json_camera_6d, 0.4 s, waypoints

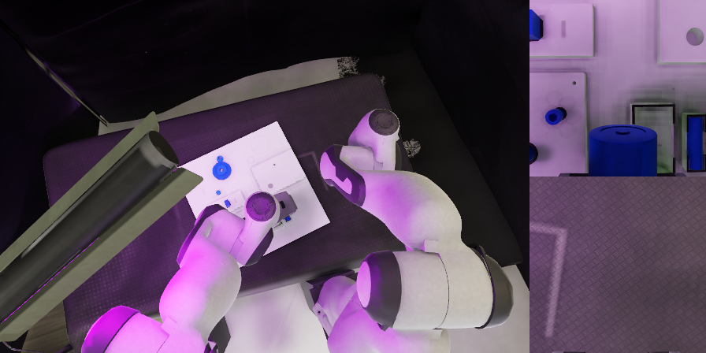R 267 -63 1148, -1 21 98, 90 -43 10, 30. L -3 130 1153, 2 22 98, 90 -43 8, 32. Camera 1257, 0 -21 -98
{"right": {"position": [0.267, -0.063, 1.148], "rotation": [-0.445, -0.875, 0.189, 0.895, -0.434, 0.100], "gripper": 0.030}, "left": {"position": [-0.003, 0.130, 1.153], "rotation": [-0.432, -0.879, 0.202, 0.902, -0.426, 0.078], "gripper": 0.032}}

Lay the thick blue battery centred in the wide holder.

{"right": {"position": [0.267, -0.063, 1.148], "rotation": [-0.445, -0.875, 0.190, 0.896, -0.433, 0.100], "gripper": 0.031}, "left": {"position": [0.014, 0.128, 1.178], "rotation": [-0.441, -0.877, 0.191, 0.898, -0.430, 0.095], "gripper": 0.000}}
